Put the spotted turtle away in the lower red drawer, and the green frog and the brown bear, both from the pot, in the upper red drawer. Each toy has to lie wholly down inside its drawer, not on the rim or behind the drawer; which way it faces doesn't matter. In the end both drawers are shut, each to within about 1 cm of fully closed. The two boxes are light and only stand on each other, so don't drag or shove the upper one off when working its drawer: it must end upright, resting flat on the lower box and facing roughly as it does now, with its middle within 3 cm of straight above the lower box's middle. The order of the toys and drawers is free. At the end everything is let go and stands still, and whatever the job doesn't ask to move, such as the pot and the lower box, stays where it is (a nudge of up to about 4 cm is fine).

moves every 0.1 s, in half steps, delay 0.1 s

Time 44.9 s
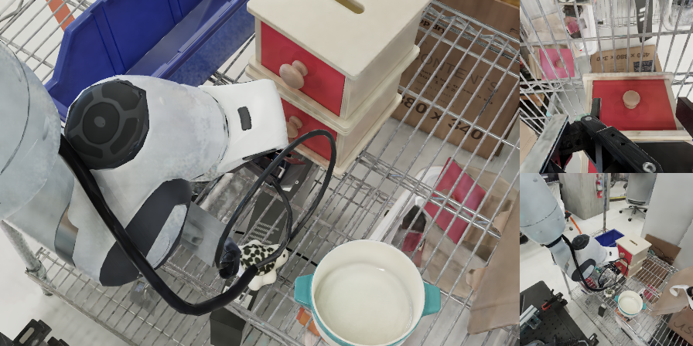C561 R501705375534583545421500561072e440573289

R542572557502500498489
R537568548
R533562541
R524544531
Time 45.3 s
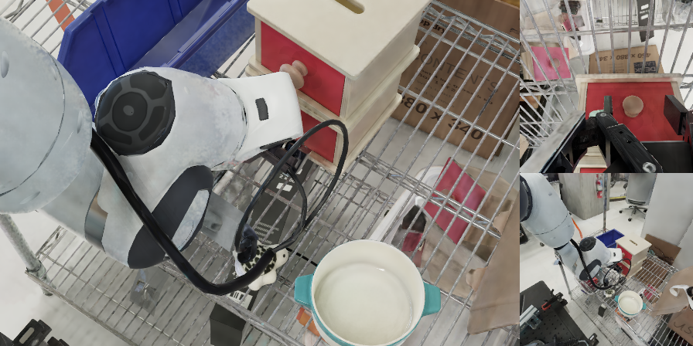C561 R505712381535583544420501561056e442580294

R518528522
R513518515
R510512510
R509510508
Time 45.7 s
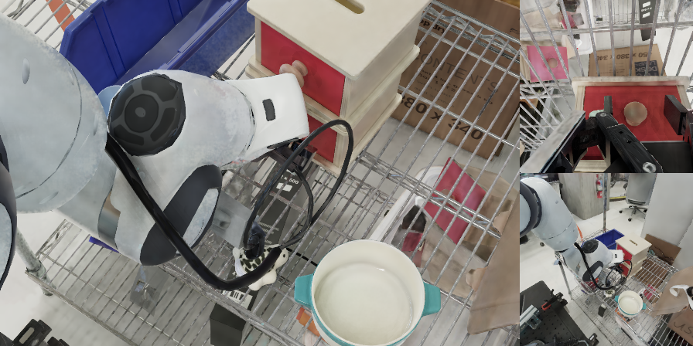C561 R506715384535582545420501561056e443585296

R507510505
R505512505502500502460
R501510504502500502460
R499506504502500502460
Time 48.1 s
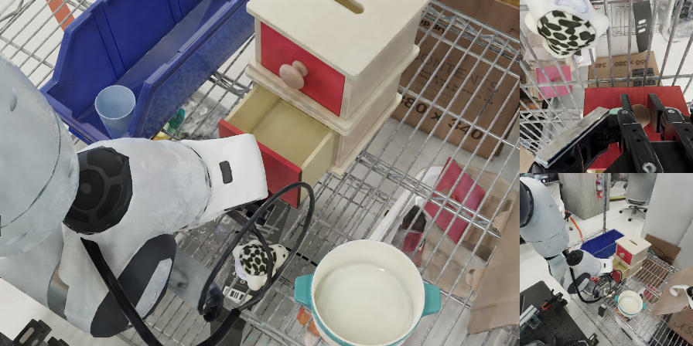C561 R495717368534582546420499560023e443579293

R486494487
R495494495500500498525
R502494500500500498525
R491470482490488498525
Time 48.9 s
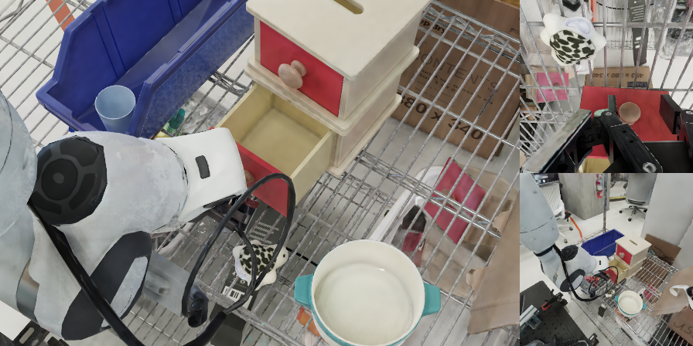C561 R488713363530586540415505552048e438572289

R520476469463456503500
R530488473465454503530
R535496478467454504530
R538496485469454504528
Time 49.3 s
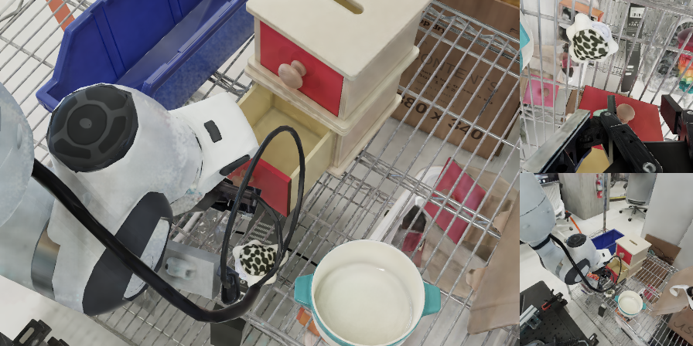C561 R487709358521593529406511531054e439564282

R539496487469452504519
R541494490470452506511
R543492490470452506500
R547490491474454507500
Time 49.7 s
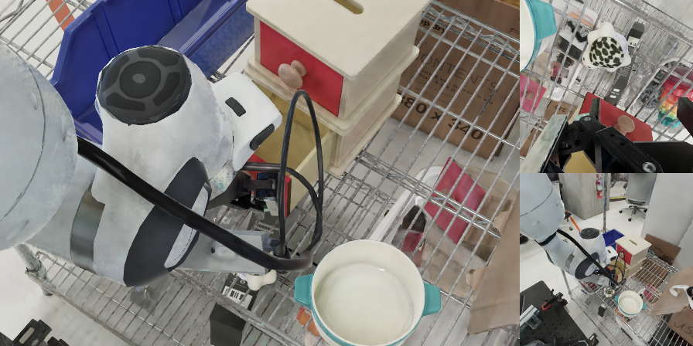C561 R489709354512598517401511507078e445562277

R547490491478458508500
R544492492482464507500
R544494494484470507500
R542496496486472507500
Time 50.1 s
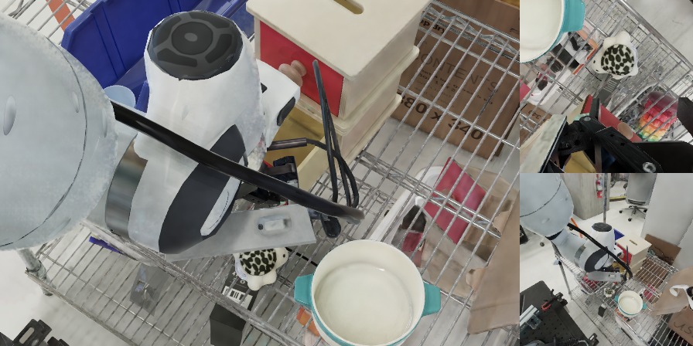C561 R492708352506600508401507488078e449562275

R541498498486472507500
R543500500488474508500
R540506504493482505500
R537510507496490501500
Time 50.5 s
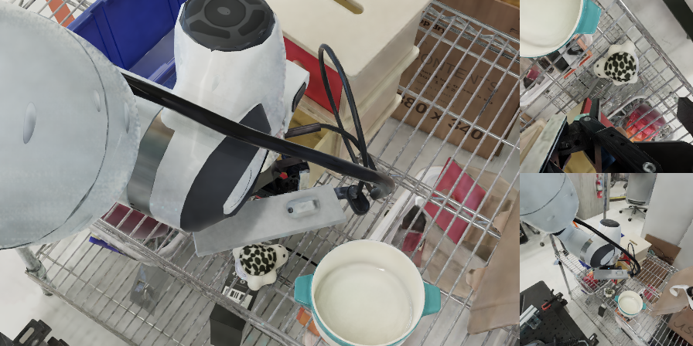C561 R493706350500600501404501473078e451562273

R533514509
R531514508
R531512508
R531510508
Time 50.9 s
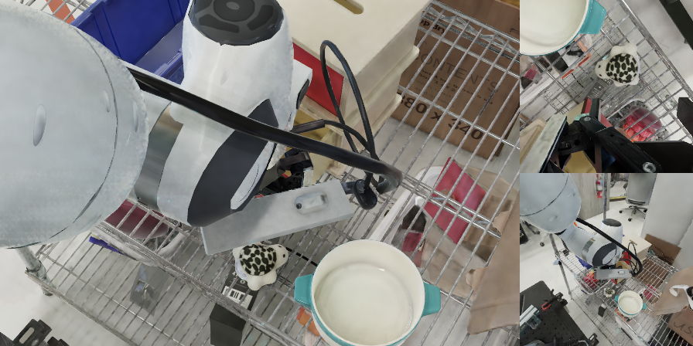C561 R494706350500600500404500471078e452562273

R529510508
R521508506
R511506504
R501502504
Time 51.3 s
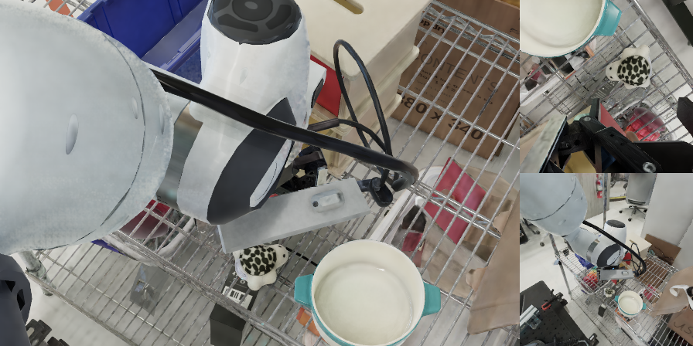C561 R498707351500600500405500470078e454564274

R495498503
R494496501
R496496497
R499496496
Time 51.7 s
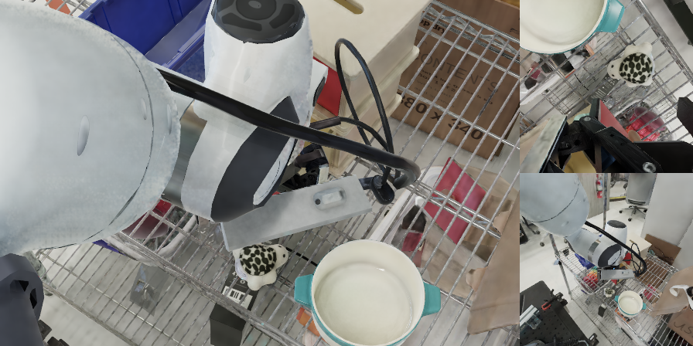C561 R498708352500600500405500470078e455565274

R499496496
R499496496
R499496496
R499496496
R499496496
R502522482
R504548468
R508564461
R508578469
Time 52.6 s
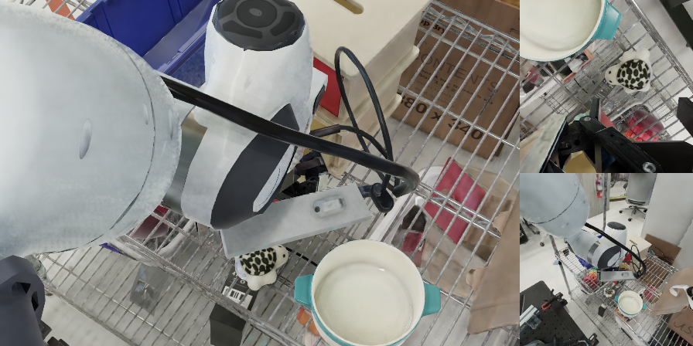C561 R498710349499600498405499470078e455566274

R508586481
R507582495
R505576503
R506566509
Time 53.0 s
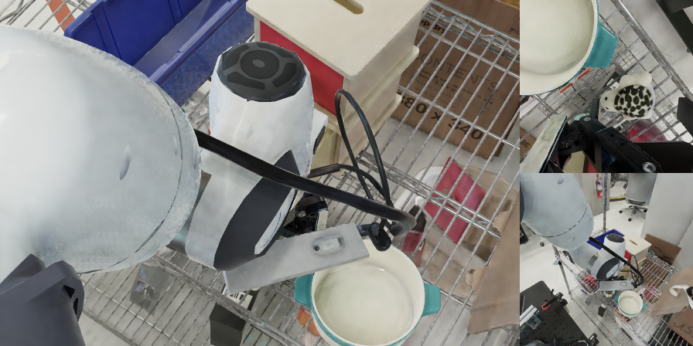C561 R498720344499600498404498471078e458569276

R509558516
R511542518
R513528519
R511520516
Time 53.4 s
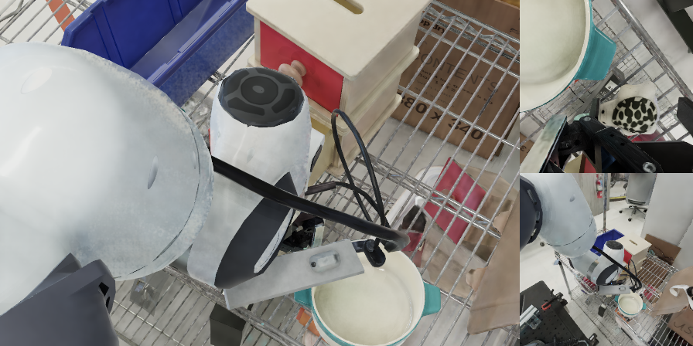C561 R497726343499600498404498471078e459573278

R511514516
R511514514
R509514514
R508514512
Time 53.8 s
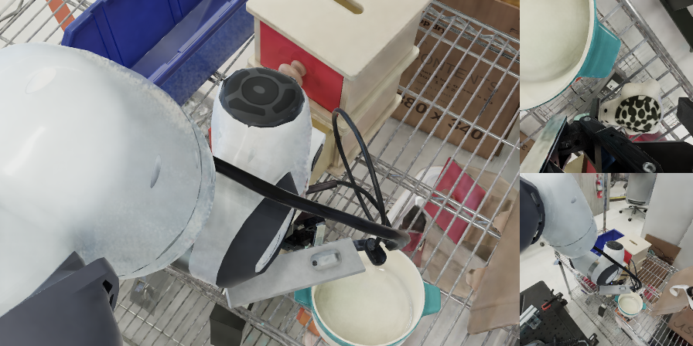C561 R498727344499600498404498471078e460574279

R505512507
R503508505502500500460
R502502502502500500460
R502498500500500500460
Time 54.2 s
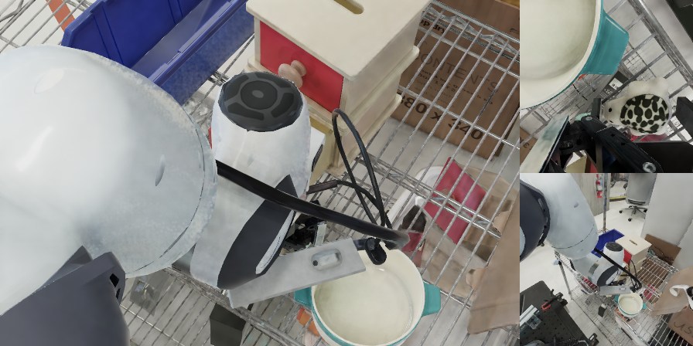C561 R499729346500600500405500470071e460576280

R500496498500500500460
R500496498500500502460
R498498498500500502460
R498458500504516499460
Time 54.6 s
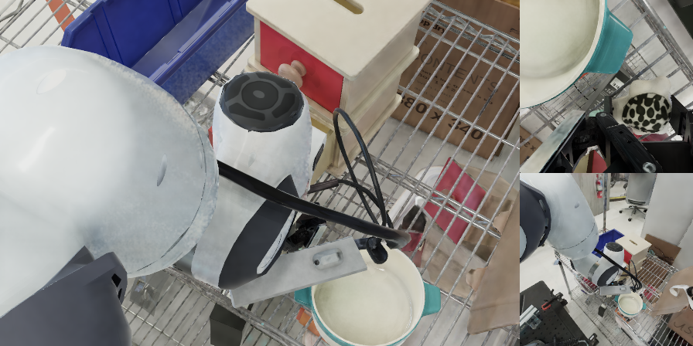C561 R499729346500600500405500470056e460576280

R498418502509532496460
R495396505516546493490
R485388503518552491490
R475396501520556492490
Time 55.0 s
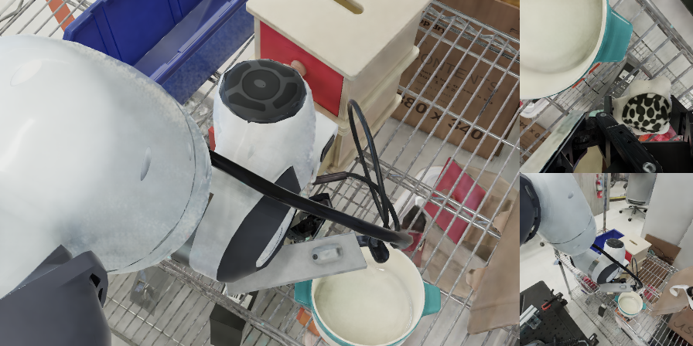C561 R501721349503600505402504482056e458572278

R469410502520556494490
R471418511521558496490
R476422518521558498490
R483424535520558500490
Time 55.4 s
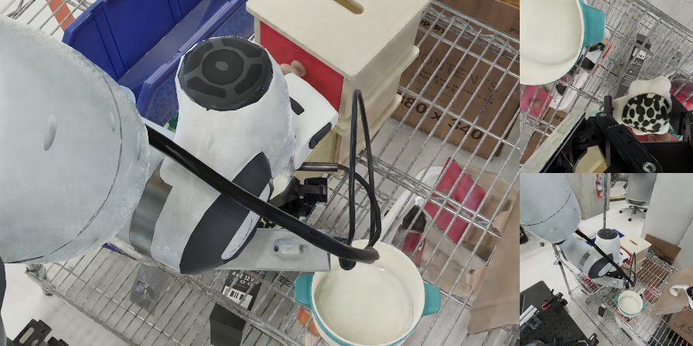C561 R500709353510599514401509509056e450564276

R488424551518560500490
R495438566518556502490
R501452576518550502490
R506468575516544503490
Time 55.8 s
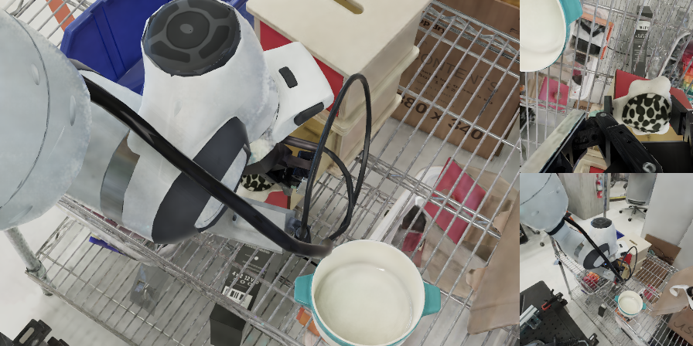C561 R500699361516597520407508535056e444561276

R511484565514536503490
R513498556511530504490
R511508547509526504490
R510512541507522504490
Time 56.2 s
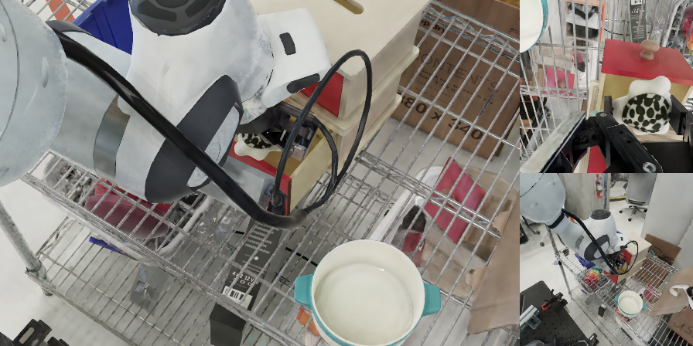C561 R501695371519595524413504549056e441562279

R509510535505520503490
R506508532505516503490
R505506527505514503490
R503506525505514503490
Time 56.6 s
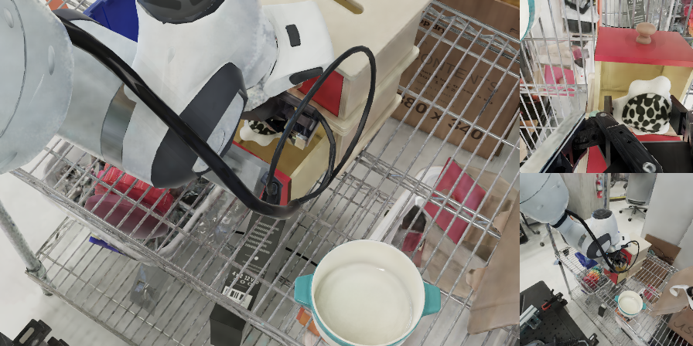C561 R503695375520595526417503555056e441564282

R503506525505514503490
R502506523504514503490
R501506516504510503490
R498506512502508502490
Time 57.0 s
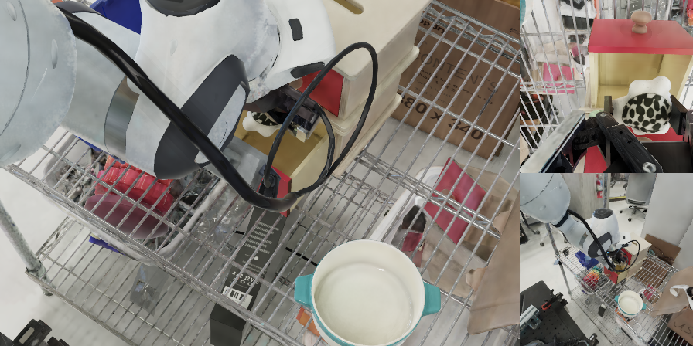C561 R503695378520594527419501558055e441566283

R497506505502508502490
R497506504502508502490
R497506504502508502490
R497506504502506502490
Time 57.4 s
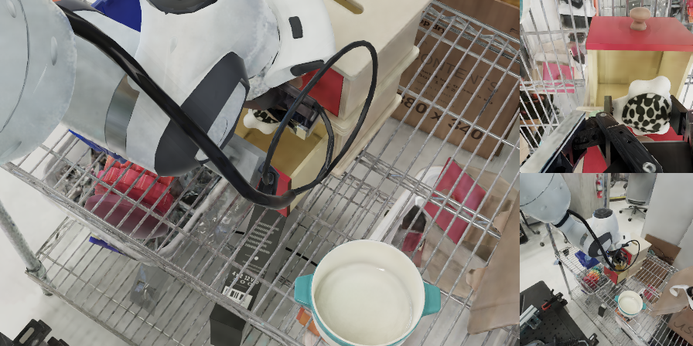C561 R504695379521594527419501559055e441566284

R497504504
R497504504
hold
hold
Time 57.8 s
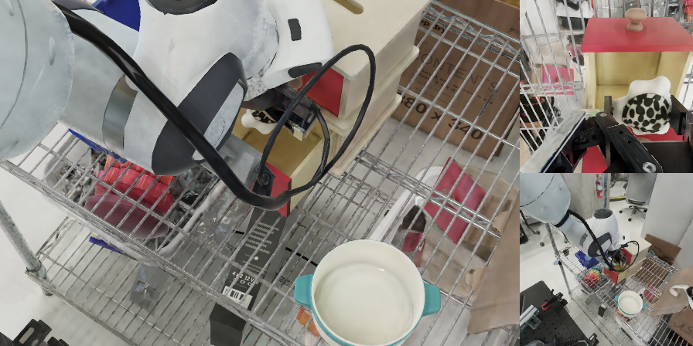C561 R503696379520594527420500561055e441567284

hold
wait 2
R496528497
R493558496
R491566496
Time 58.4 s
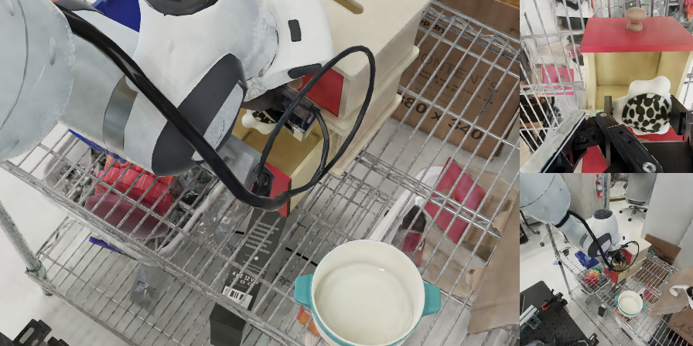C561 R503697379521594527421500561055e441568285

R490574498
R492570500
R495558505
R496548507
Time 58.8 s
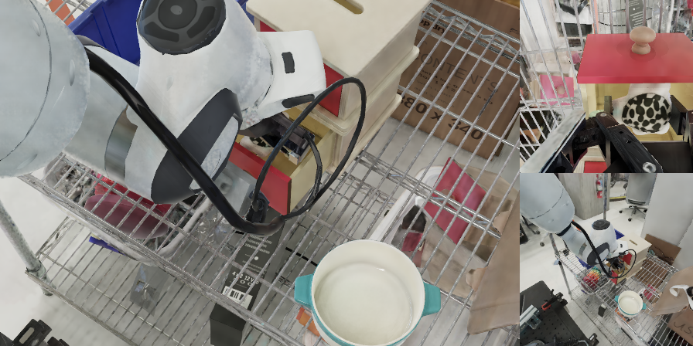C561 R502708377521594526421501561055e442573289

R498528508
R498514508
R496504507
R497498505
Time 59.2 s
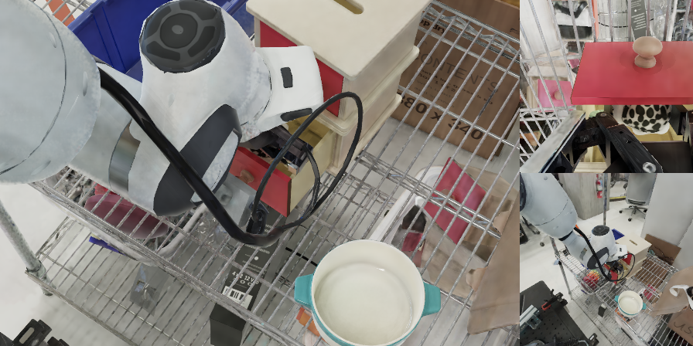C561 R502713378522594526421501561055e443576291

R495498505
R495498503
R496500501502500502514
R498500500502500502511
